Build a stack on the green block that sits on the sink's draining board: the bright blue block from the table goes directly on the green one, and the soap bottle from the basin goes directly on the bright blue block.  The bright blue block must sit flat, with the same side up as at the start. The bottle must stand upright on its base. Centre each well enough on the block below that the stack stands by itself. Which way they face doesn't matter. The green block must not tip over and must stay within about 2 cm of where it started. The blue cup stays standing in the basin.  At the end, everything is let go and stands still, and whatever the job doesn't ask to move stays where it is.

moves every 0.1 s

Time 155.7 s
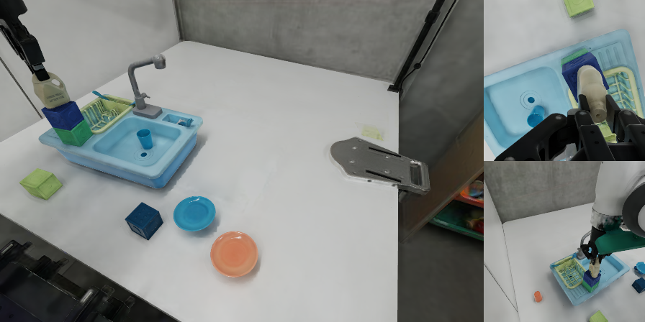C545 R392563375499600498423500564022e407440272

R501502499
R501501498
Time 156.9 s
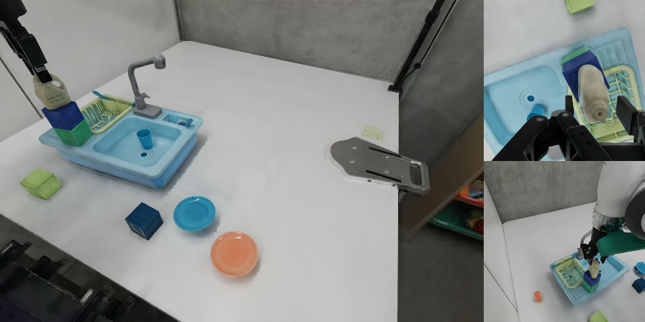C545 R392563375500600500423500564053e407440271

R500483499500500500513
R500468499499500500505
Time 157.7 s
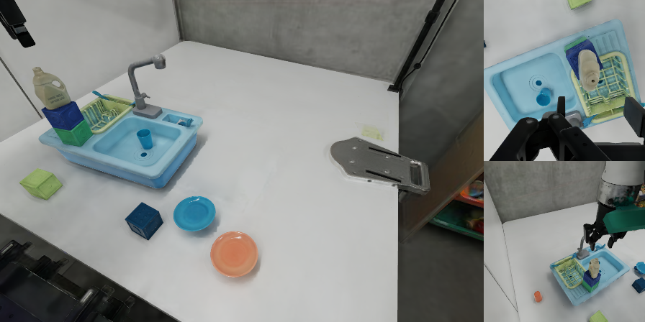C545 R394545375503600503424501565063e404436262

R493499500497498504500
R493501500497498504500
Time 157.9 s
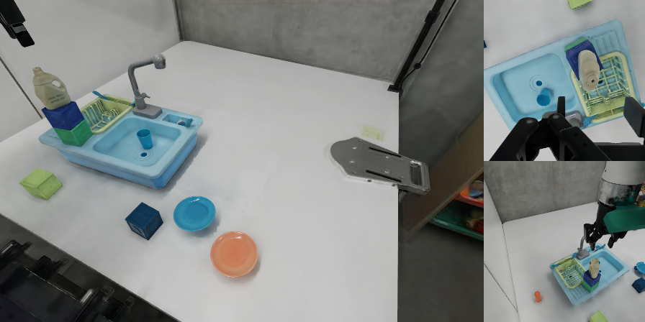C545 R394545375503600503424501566063e404436262

R493501500497497504500
R495500501497497503500
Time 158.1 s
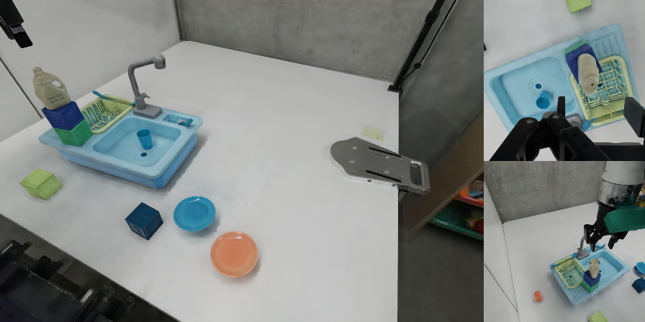C545 R393545374502600501424501565063e404436262

R496500503498498503500
R498500504
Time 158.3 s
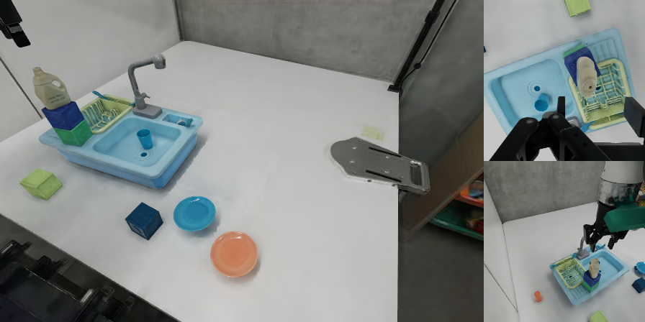C545 R392545374500600500423500564063e404436262

R500501504
R501501503
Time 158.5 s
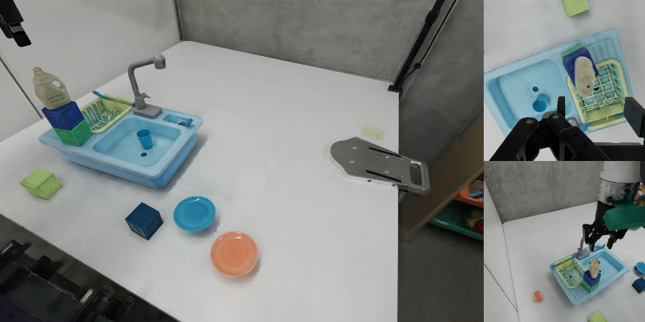C545 R392545375500600500423500564063e405436263

hold
hold
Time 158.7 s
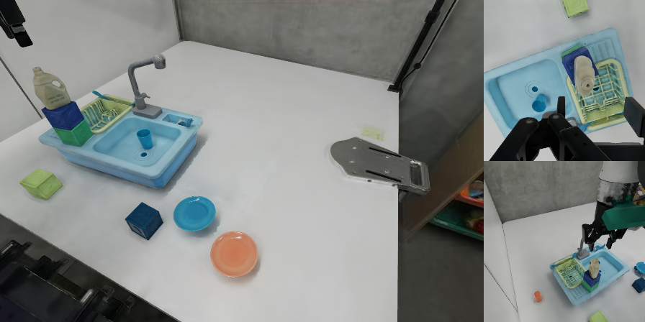C545 R392545375499600500423500564063e405437264

hold
hold
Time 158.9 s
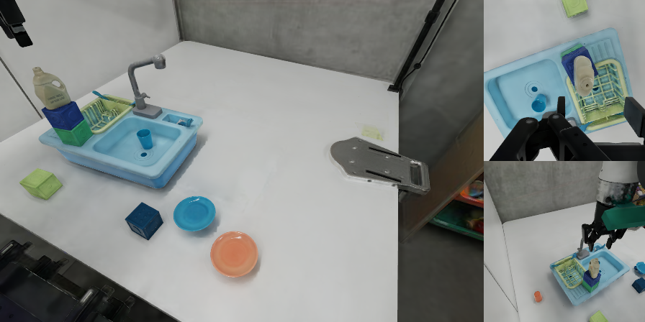C545 R392545375499600500423500564063e405437264

hold
hold
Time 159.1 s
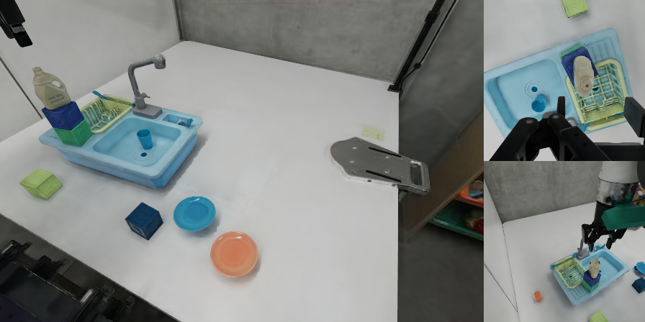C545 R392545375499600500423500564063e405437264

hold
hold
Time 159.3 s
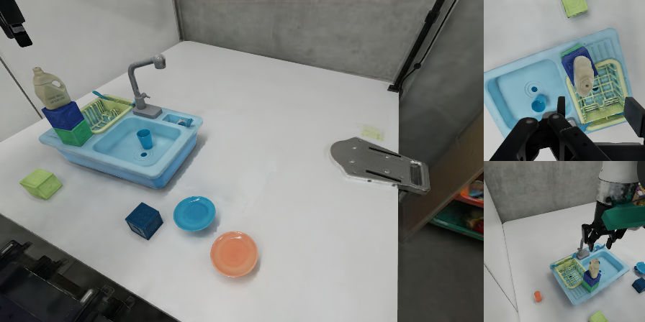C545 R392545375499600500423500564063e405437264

hold
hold
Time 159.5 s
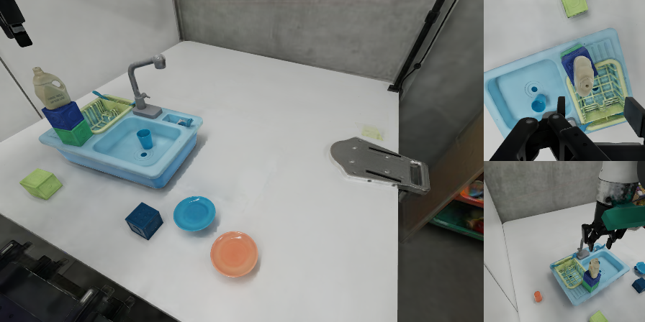C545 R392545375499600500423500564063e405437264

hold
hold
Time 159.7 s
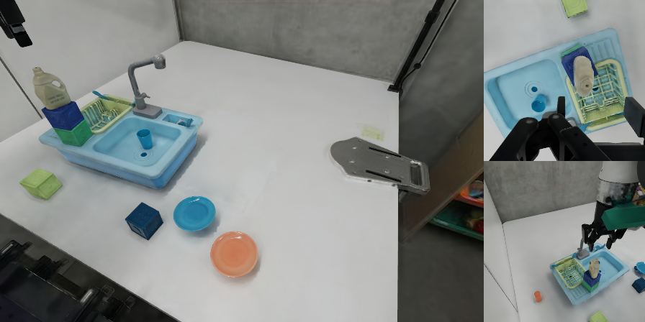C545 R392545375499600500423500564063e405437264

hold
hold
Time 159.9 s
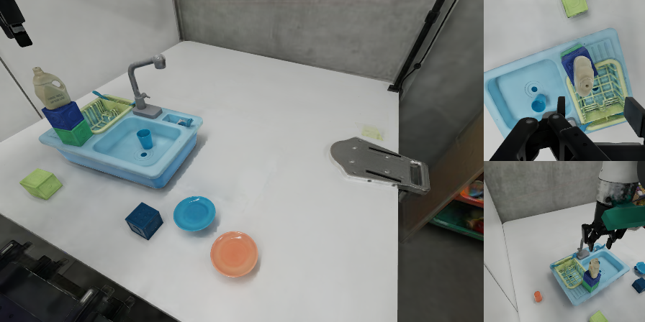C545 R392545375499600500423500564063e405437264

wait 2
R501500498
R501501498
R501501498
R501501498
done
